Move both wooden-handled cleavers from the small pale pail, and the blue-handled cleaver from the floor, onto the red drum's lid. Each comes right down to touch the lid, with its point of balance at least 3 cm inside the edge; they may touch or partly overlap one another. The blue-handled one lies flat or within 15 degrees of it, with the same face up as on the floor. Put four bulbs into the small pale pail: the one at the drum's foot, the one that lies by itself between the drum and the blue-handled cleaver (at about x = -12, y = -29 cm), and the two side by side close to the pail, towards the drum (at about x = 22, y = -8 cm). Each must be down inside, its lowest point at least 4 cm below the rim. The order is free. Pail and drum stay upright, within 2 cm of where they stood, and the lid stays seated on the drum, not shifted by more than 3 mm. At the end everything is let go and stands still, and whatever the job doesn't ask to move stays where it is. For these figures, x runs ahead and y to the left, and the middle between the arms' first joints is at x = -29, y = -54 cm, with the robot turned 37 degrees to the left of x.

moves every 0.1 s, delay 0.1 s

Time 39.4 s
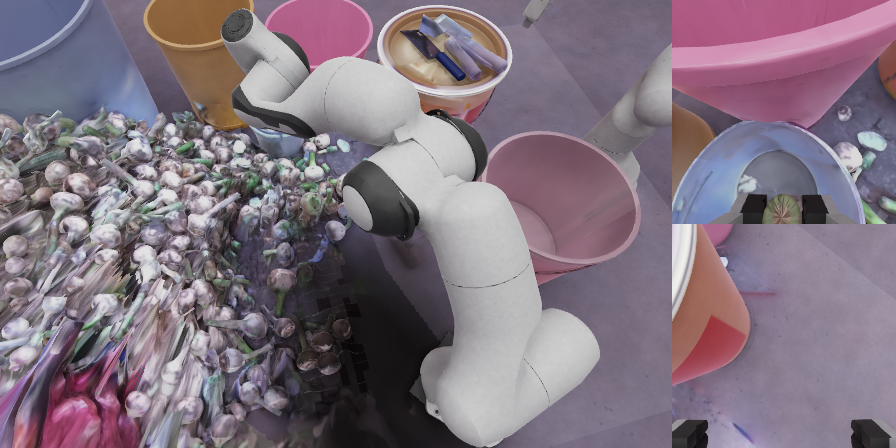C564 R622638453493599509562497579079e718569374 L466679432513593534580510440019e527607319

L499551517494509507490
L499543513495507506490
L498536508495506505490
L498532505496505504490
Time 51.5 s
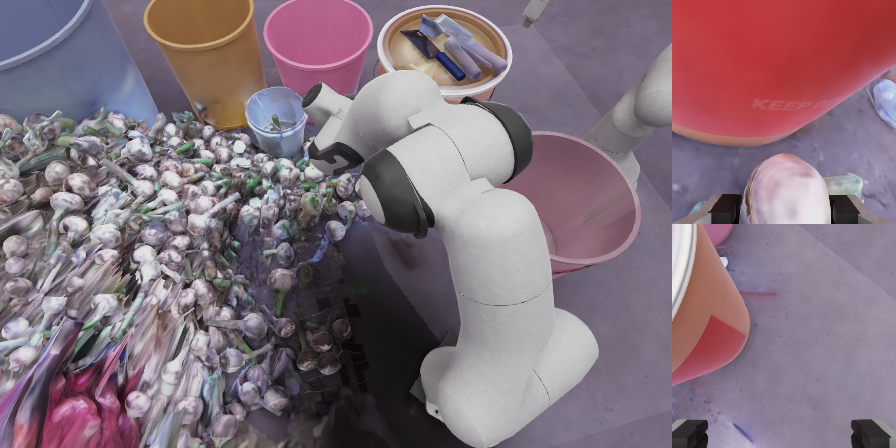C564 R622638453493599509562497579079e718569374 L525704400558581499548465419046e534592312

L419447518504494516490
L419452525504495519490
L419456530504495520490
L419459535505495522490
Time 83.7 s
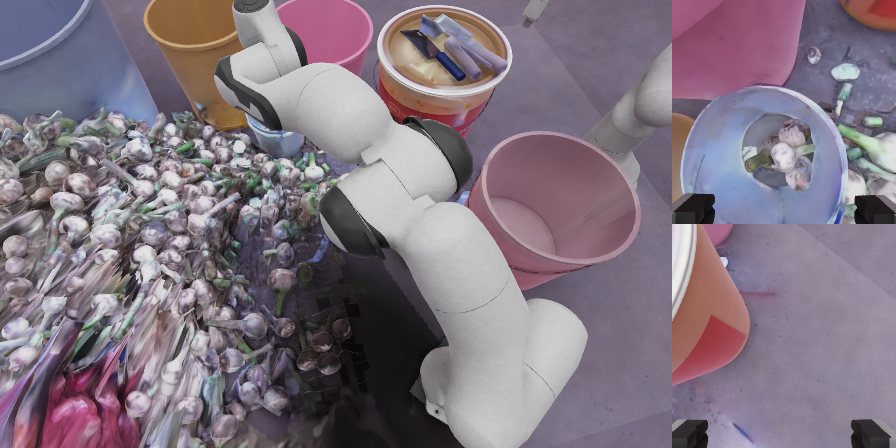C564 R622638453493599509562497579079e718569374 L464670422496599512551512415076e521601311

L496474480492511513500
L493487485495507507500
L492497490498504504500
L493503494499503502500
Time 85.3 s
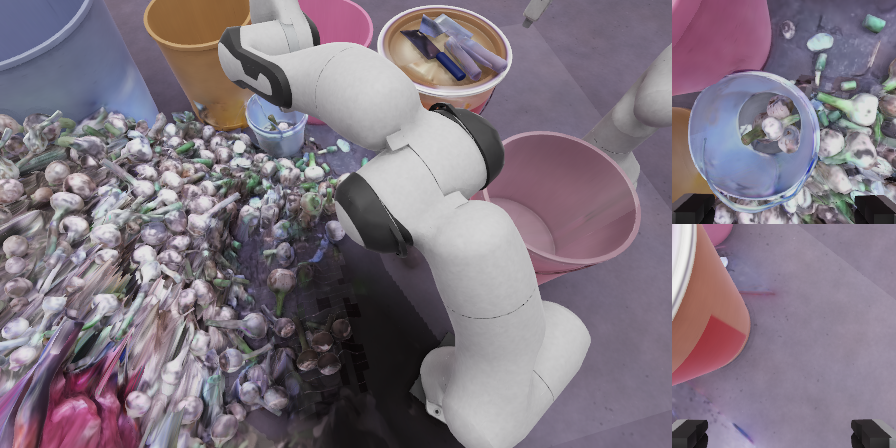C564 R622638453493599509562497579079e718569374 L463664417486599506541511409076e525594309

hold
hold
hold
hold
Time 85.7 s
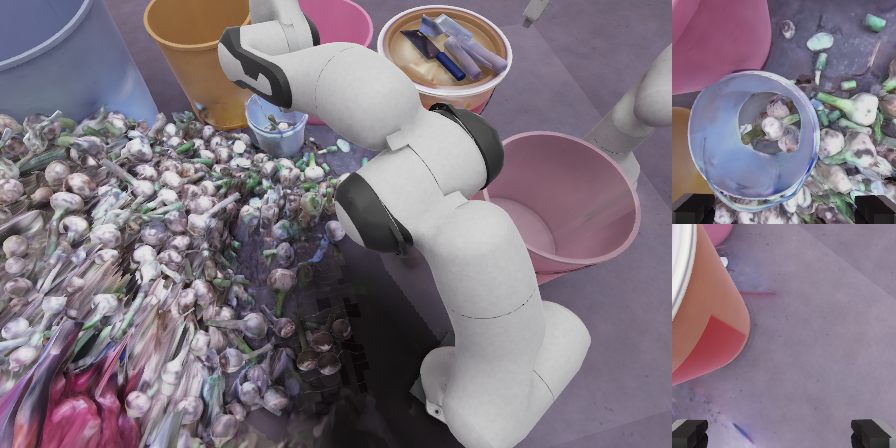C564 R622638453493599509562497579079e718569374 L463664417486599506541511409076e525594309

hold
hold
hold
hold
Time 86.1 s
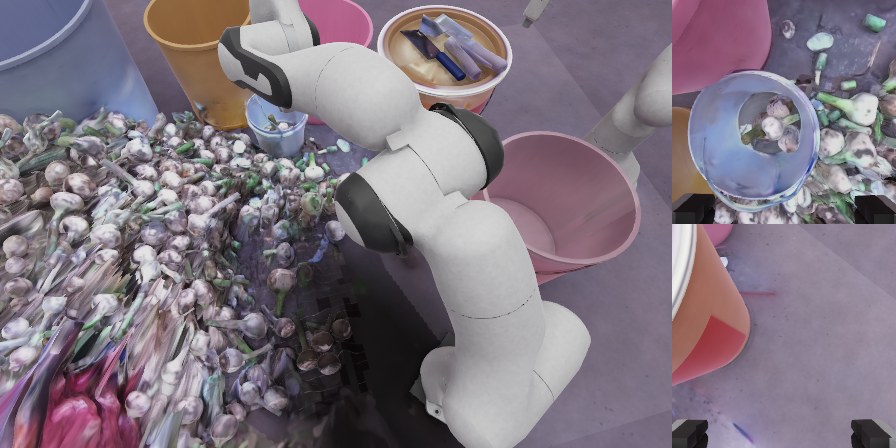C564 R622638453493599509562497579079e718569374 L463664417486599506541511409076e525594309

hold
hold
hold
hold
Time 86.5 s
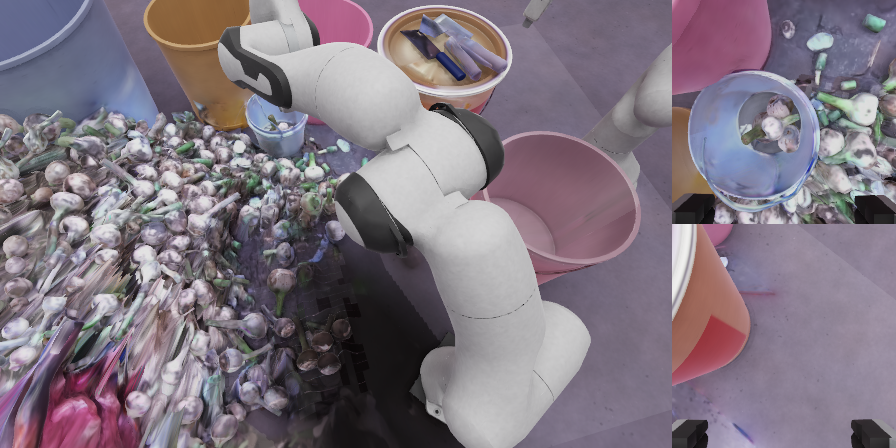C564 R622638453493599509562497579079e718569374 L463664417486599506541511409076e525594309

done
